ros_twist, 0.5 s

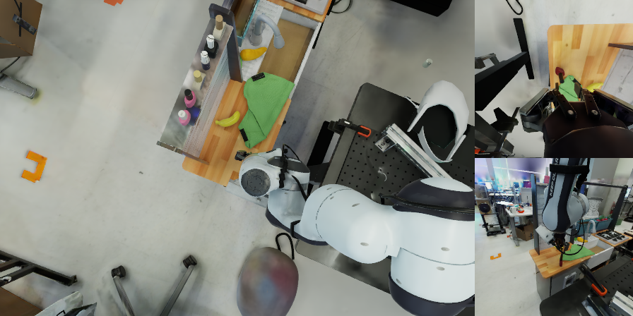R 550 82 120, 4 -22 -97, 100 5 3, 40. Camera 584 162 1259, 2 -5 -100, -91 -42 0

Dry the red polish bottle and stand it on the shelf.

twist: {linear: {x: 0.000, y: 0.000, z: 0.000}, angular: {x: 0.00, y: 0.00, z: 0.01}}
gripper: {position: 0.040}
